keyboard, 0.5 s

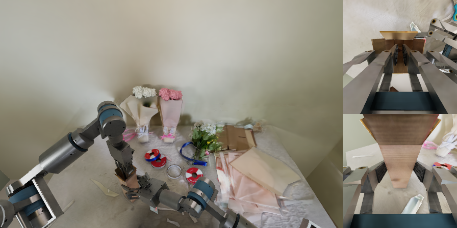R -188 675 393, -69 50 52, 60 0 80, 54. L -189 642 394, 0 100 -1, 80 -1 -60, 12. Base. Camera 806, 0 61 80, 100 0 0

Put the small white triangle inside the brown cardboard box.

R> x3 L> f8 w2 z15
